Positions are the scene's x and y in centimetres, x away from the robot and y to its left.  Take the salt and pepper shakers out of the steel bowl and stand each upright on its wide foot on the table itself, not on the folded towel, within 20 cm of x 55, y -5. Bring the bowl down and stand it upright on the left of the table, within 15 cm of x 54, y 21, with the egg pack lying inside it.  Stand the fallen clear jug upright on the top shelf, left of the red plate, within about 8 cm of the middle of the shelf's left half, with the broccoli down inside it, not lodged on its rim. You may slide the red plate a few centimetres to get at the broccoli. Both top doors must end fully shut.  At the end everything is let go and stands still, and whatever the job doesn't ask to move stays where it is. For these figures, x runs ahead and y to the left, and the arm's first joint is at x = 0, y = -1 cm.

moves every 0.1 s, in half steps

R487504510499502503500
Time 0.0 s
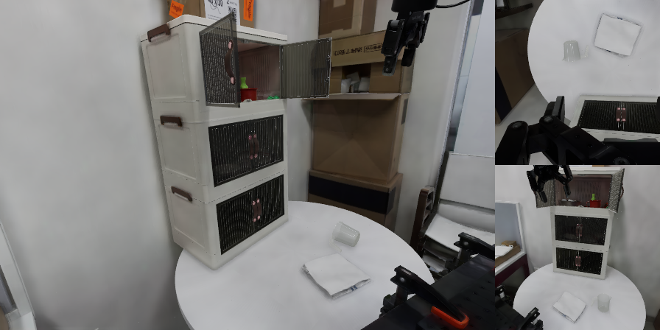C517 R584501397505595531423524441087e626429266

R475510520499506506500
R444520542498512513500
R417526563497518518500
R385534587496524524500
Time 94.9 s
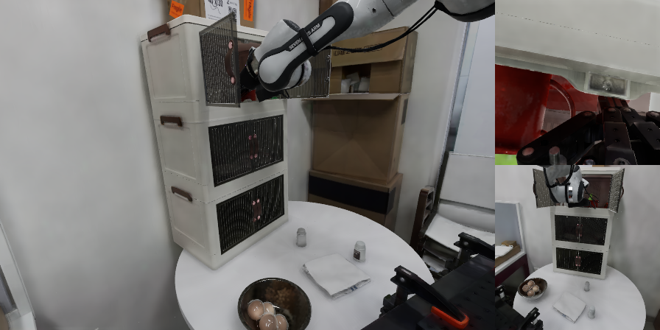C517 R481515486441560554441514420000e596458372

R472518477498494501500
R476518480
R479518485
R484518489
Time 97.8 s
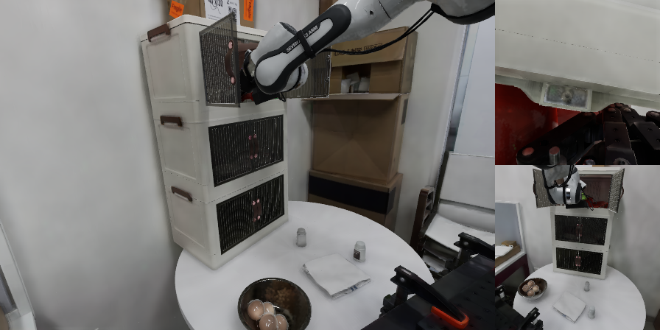C517 R477517482439560552444513418000e595458373

R504474507506498501500
R513460506509500504500
R521450504513502506500
R539436499523504507500
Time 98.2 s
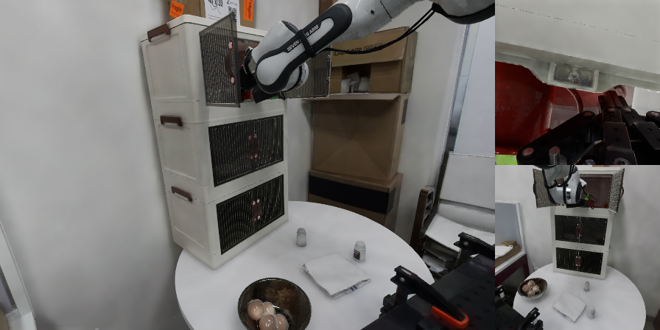C517 R477514482437556554444515419000e595457372

R557426493530508507500
R591414498538514498500
R613404501543518490500
R630396509546524479500
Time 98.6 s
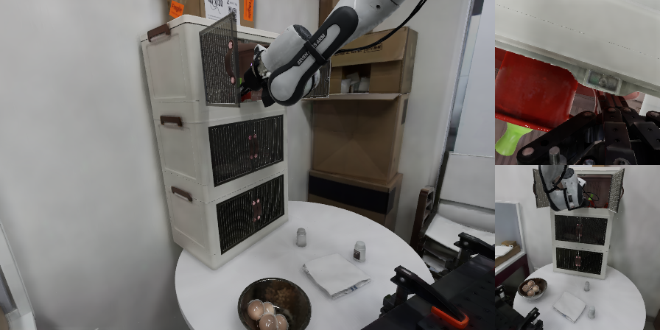C517 R487511483440547565443531424000e590450366

R639388513547528473500
R637394531543534467500e398424368
R633404545541538460500e385454378
R625420562539542453500e372488395
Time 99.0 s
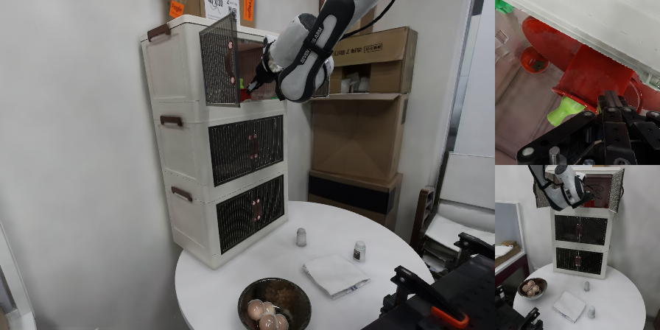C517 R502504487456544578440551438000e577442352

R617430576537544449500e358524411
R600444591532546445500e354560435
R584456606526546444500e354594458
R550468608522540451500e371612485
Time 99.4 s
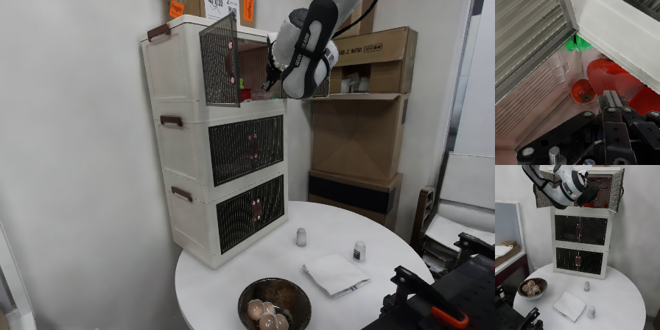C517 R520502497485544589445571456000e562446343

R516488603514532458500e393624514
R492504587511522468500
R486508572507514477500
R490496556508508486500
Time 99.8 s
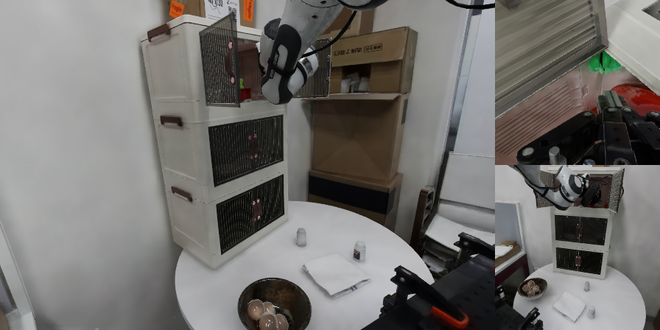C517 R522505506503542591453581464000e550458344

R492484540506504494500
R492476529
R491474520
R492474517503502505500
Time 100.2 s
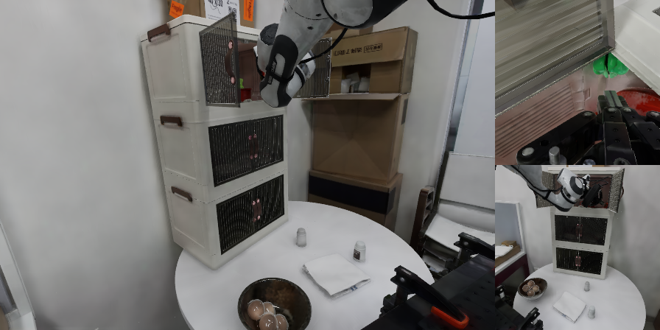C517 R523505509505541591456583465000e549462346

R491476515501502506500
R491482512
R494490509
R496498505
